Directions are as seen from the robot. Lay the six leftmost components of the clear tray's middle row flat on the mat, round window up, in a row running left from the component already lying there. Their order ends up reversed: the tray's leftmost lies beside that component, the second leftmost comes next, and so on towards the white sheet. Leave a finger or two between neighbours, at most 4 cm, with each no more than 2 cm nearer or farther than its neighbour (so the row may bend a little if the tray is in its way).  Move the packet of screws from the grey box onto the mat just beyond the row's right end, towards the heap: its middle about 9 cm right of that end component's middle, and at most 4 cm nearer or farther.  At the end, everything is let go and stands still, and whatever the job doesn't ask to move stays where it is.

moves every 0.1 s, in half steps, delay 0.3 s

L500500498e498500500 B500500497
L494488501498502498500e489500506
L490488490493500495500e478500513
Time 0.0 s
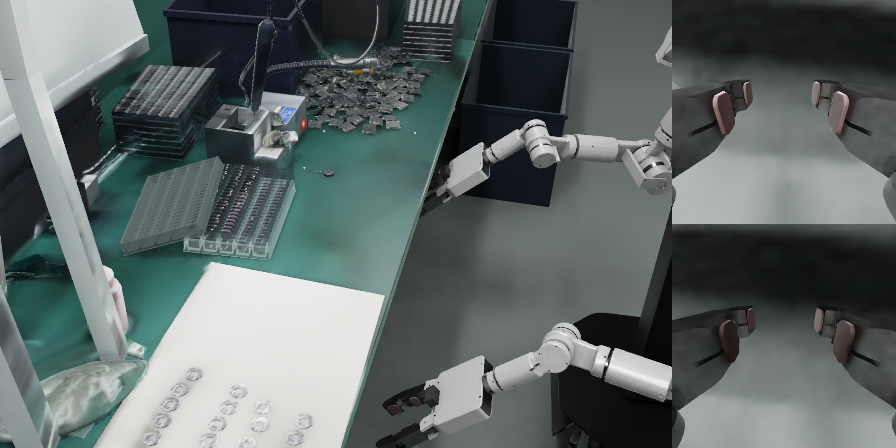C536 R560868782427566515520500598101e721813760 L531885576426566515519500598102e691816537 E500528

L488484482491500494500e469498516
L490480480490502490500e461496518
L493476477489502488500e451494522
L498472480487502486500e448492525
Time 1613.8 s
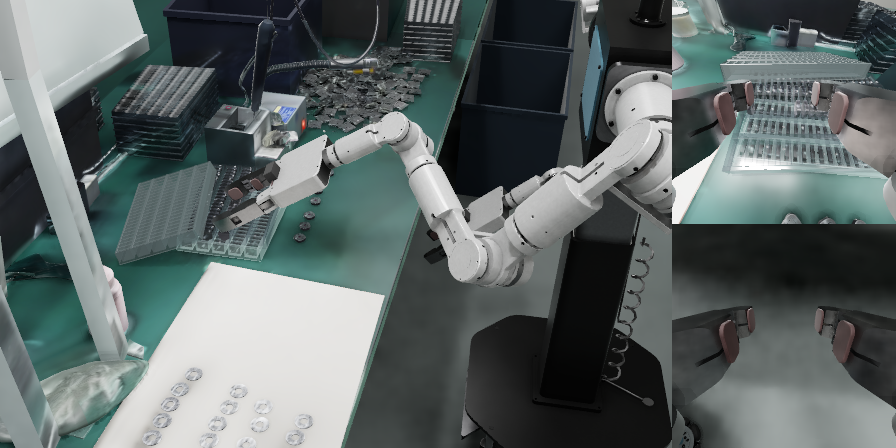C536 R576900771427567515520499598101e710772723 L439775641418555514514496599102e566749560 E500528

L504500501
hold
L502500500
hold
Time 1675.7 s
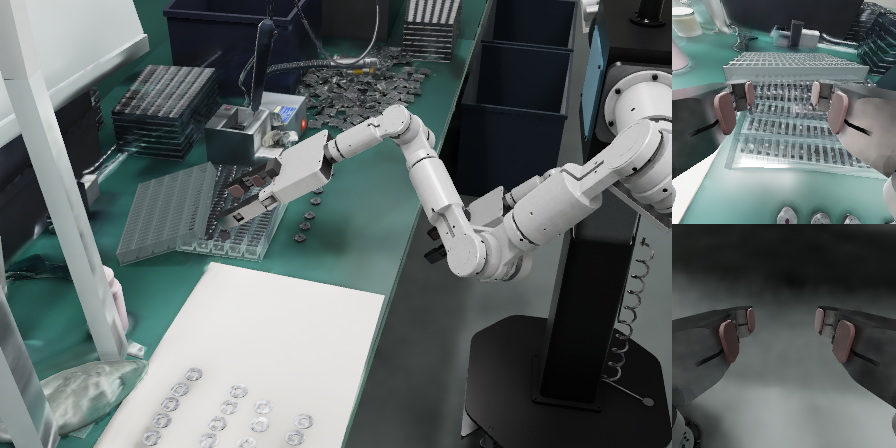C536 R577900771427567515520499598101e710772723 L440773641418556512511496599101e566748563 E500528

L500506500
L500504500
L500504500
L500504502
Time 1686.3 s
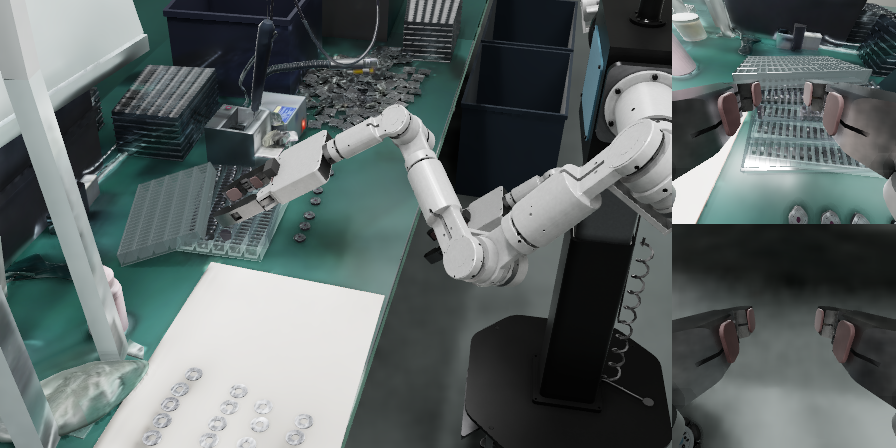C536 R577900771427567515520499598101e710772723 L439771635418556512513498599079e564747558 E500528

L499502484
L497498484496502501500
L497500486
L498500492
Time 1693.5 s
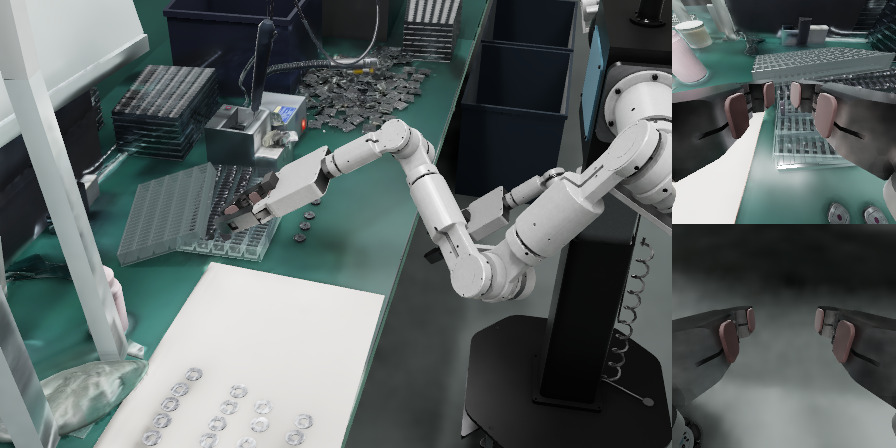C536 R577900771427567515520499598101e710772723 L439774628418556512518505598035e567752552 E500528

hold
L500500500500500500505
hold
hold
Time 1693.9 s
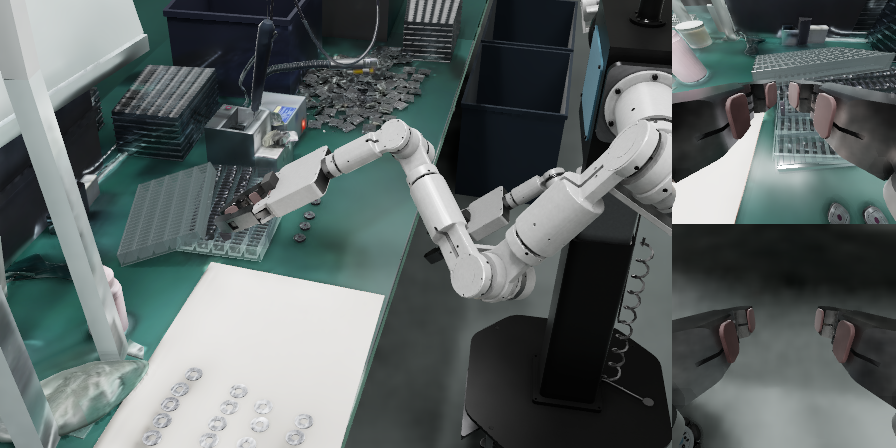C536 R577900771427567515520499598101e710772723 L439774628418556512518505598035e567752552 E500528

hold
L500500500500500500505
L500500500500500500505
hold
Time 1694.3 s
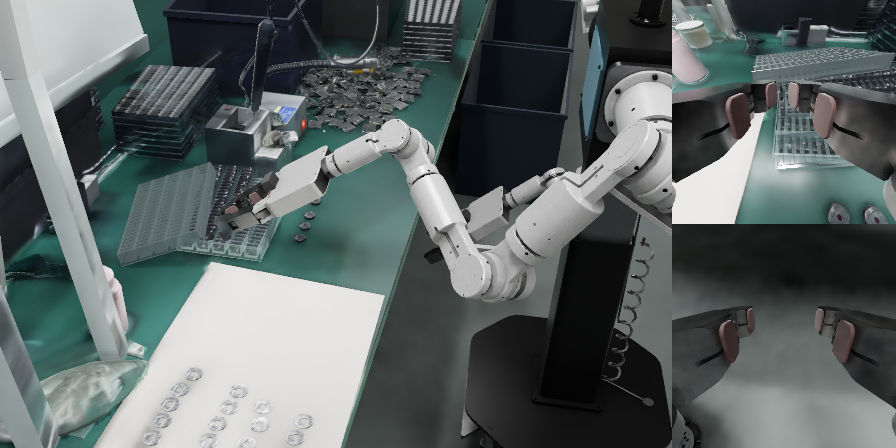C536 R577900771427567515520499598101e710772723 L439774628418556512518505598031e567752552 E500528

hold
hold
hold
L500500500500500500505
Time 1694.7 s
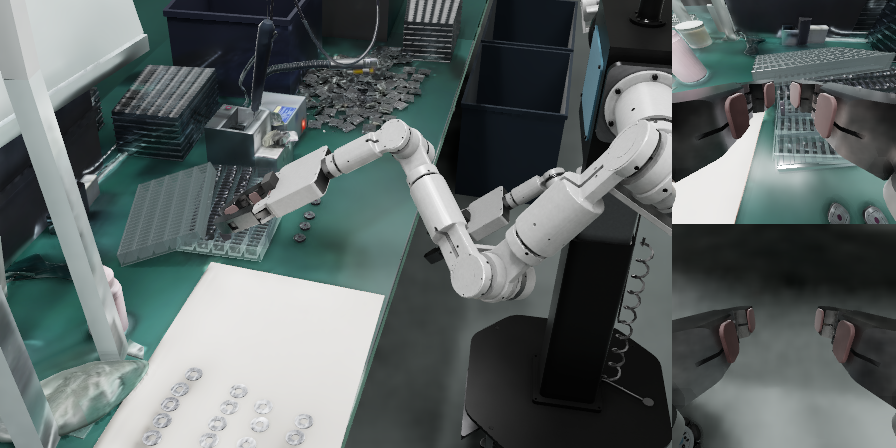C536 R577900771427567515520499598101e710772723 L439774628418556512518505598031e567752552 E500528

L500500500500500500505
hold
hold
L500500498
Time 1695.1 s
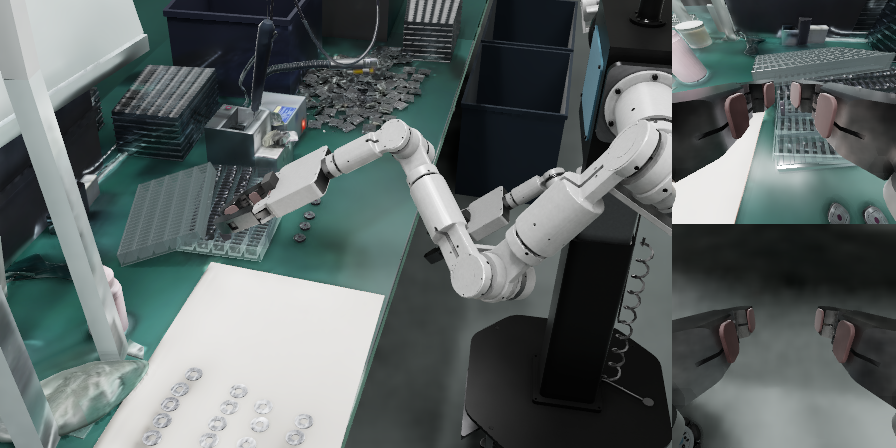C536 R577900771427567515520499598101e710772723 L439774628418556512518505598036e567752552 E500528

L501500496
L501500494
L499500494
L499500494
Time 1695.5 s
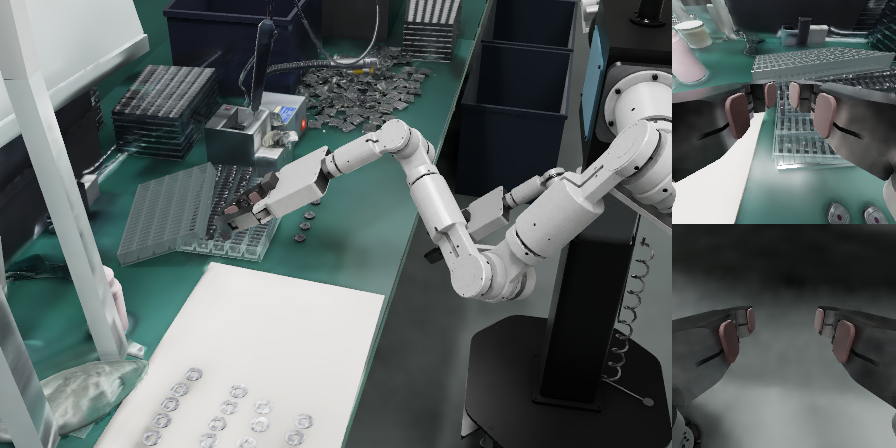C536 R577900771427567515520499598101e710772723 L439774628418556512518505598029e567752552 E500528

hold
L500502500
hold
hold
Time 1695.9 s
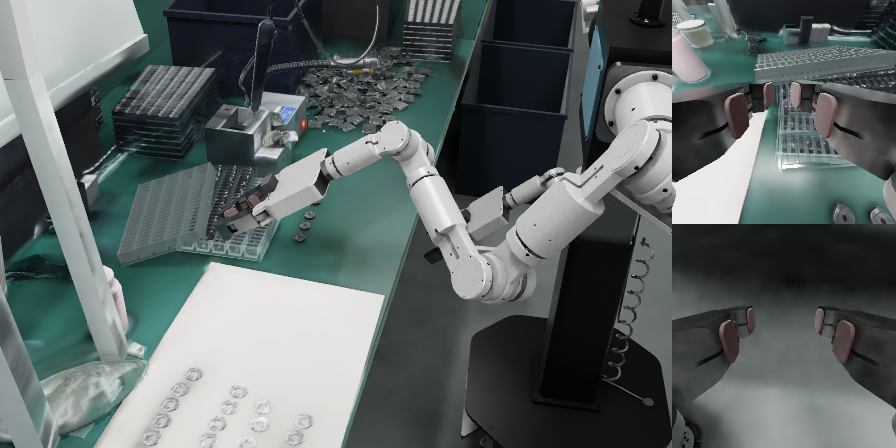C536 R577900771427567515520499598101e710772723 L439775626418556512518505598035e567752551 E500528

hold
L500500500500500500505
hold
hold
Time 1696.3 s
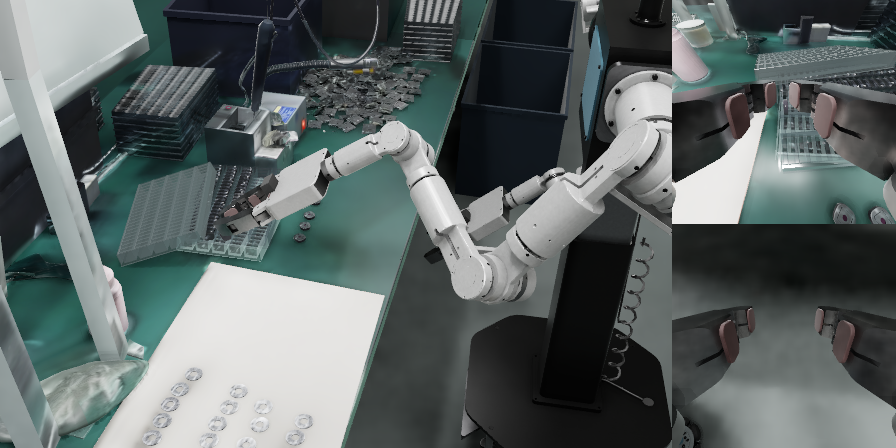C536 R577900771427567515520499598101e710772723 L439775626418556512518505598035e567752551 E500528

L500500500
L500504502
L498504502
L500506500
